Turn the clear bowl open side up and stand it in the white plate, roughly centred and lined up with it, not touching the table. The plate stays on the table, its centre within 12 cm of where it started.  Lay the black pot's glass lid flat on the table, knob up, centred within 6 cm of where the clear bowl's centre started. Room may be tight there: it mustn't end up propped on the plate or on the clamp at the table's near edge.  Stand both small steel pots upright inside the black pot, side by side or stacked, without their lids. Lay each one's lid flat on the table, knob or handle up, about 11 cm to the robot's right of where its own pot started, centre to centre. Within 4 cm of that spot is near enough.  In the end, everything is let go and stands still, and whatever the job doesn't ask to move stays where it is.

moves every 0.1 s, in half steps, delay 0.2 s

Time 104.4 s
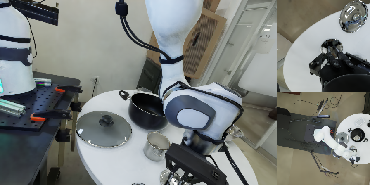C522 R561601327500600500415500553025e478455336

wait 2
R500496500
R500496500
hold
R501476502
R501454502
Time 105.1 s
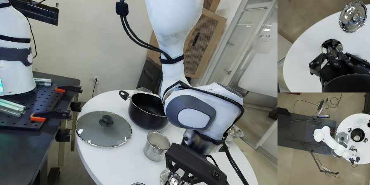C522 R561601327499600500415499553025e478455336

R498420507500500500512
R494392513502500499512
R481398540502500499509
R467414564
R458436579
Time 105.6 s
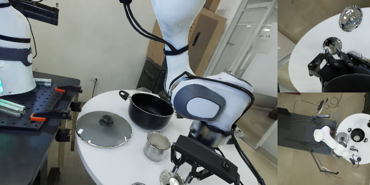C522 R564591328500600499415500553037e476450337

R457456581
R460468574
R465476563
R470480550
R475482540
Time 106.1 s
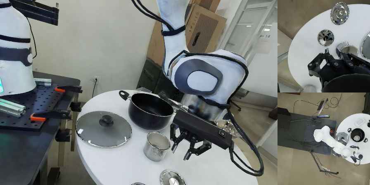C522 R561581340499600500415500552037e472440341

R481484529
R484484524
R485484523
R486484525
R485484527
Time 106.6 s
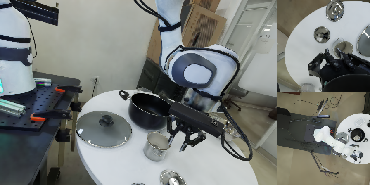C522 R558580346499600500415499552037e471437344

R485484527
R486486525
R488488518
R488490513
R489492511
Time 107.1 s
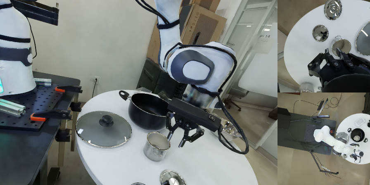C522 R558578349499600500415499552037e470436345

R490492508
R494494507
R495494504
hold
hold
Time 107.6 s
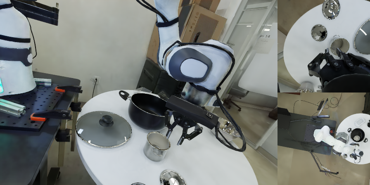C522 R556577350499600501415499553037e470435346

R501502497
R503502497
R504502499
R504502500
R504502500
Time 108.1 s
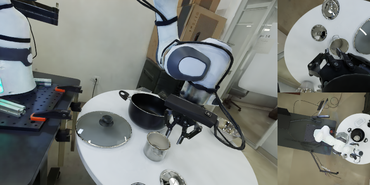C522 R556577350500600500415500553037e469434346

R504502500
R504502500
R504502500
R504522500
R504540500
R504560500
R505576502
R508580503
R512576502
R513556501
R514536499
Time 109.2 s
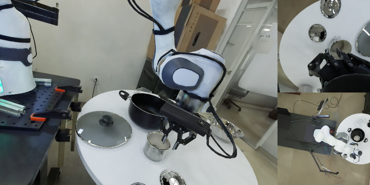C522 R555585350499600501415499553037e472438347

R514520499
R512512497
R510510498497500499463
R506510500498500501463
R504510499498500501467
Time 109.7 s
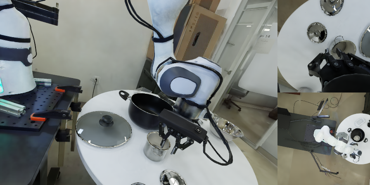C522 R556590351500600501415499553035e475442346

R502506499498500501476
R499502498500500500486
R497502499500500500491
R497502499500500500492
R497502499500500500492
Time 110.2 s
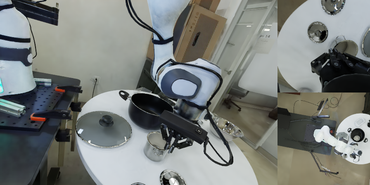C522 R557591351500600500415500553009e475443347

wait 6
R497482499
R497464499
R497436499
R497408499
R494400500
R486402503
R479424506
R476446510504500505492
R476464510504500505492
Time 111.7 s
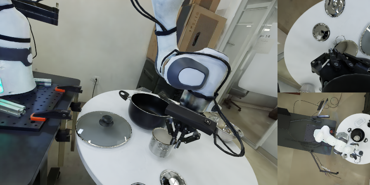C522 R559582349502600498415503553009e473438347

R478472509504500505492
R480474510506500504492
R482472509506500504492
R486472508
R489476504
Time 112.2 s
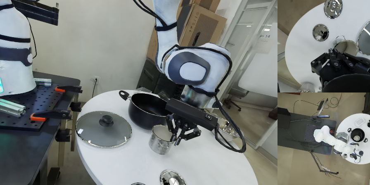C522 R558579350501600499416501554009e471436347

R493486503
R496496501
R498504501
R502506499
R504506499
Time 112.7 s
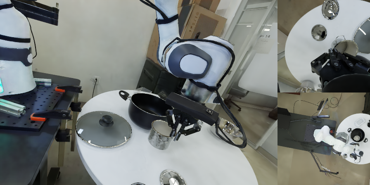C522 R556575351500600500415500553009e468433347

R506504500
R506504500
R506504500
R506504500
R506504500
R506504500
R504482509500506500492
R500460517500510500492
R494422539498520501492
R483390556498530501492
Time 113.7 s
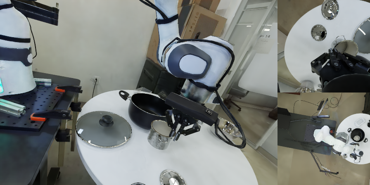C522 R556575351500600501416499554009e468432347

R472388571496532501492
R460400580496532501492
R453422583494532502492
R456450558494524502492
R456470558496524501492
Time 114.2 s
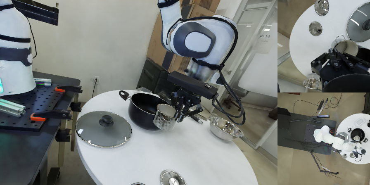C522 R556560362501600502424499566009e462425352

R456482562496526501492
R454486574496528501492
R463486560496522501492
R465490565496522500492
R466496567497524499492
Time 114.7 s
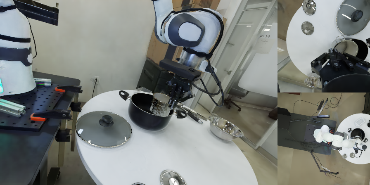C522 R551556376499600502434498575009e458421358

R463502575497526499492
R469500557497520499492
R470502561497520497492
R472502565497522497492
R470506576497526497492
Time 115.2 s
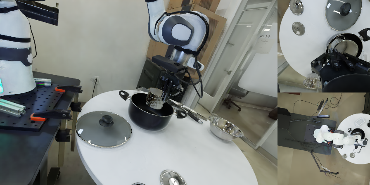C522 R546557390498600502442498581009e457421363

R476504559497520497492
R477508561496522495492
R477512563496524495492
R475516574496526495492
R481514557497520497492
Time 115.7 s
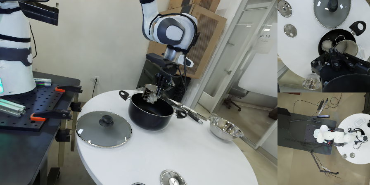C522 R542558403498600501452498587009e457421369

R486540542497516497492
R494564528497514497492
R498572518499512496492
R501588513496510495492
R505592507496508495492
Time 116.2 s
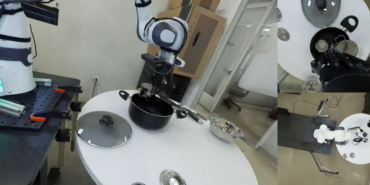C522 R537563414498600502460498592009e458423373

R509576505496506495492
R512568504496504495492
R516558502496502495492
R515552500496502495492
R513548501496502495492
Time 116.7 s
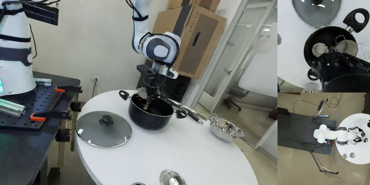C522 R536577415497600502462497593009e465430376

R513536501496502495492
R512530502496502495492
R512526504496502495492
R512524502495502493492
R512526502493502494492
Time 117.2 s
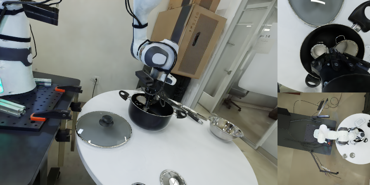C522 R536584415497600502462497593009e469434377

R509526501494502496492
R510526503496502495492
R512520502496502495492
R511514500496502495492
R511510500496502495492
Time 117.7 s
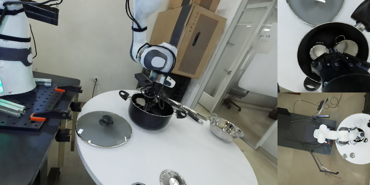C522 R536588415497600502462497593009e470436378

R509506501496502495492
R509506501496502495492
R508506499496502495492
R506506500496502495492
R504504500
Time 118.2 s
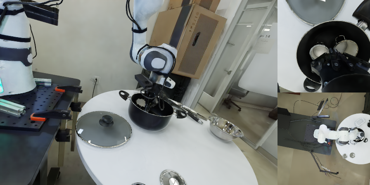C522 R537589415498600501463498593009e471437379

hold
hold
hold
hold
hold
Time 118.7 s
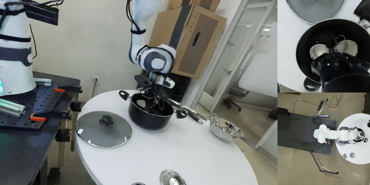C522 R538589415500600500463500593009e471438380

hold
hold
R498500501500500500516
R498500501500500500516
R498500501500500500515
R498500501500500500506
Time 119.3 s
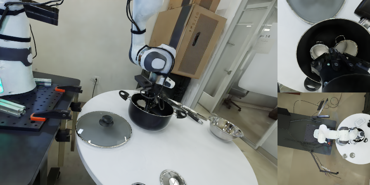C522 R538589415500600500463500593014e471438380

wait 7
R497480499
R497460499
R497428499
R495398498
R487372494
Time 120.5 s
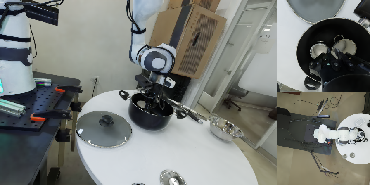C522 R539588415501600500463500593025e470437380

R482354492
R477354490500502506500
R473362487501500508500
R471390486501498508500
R471416486503498507500
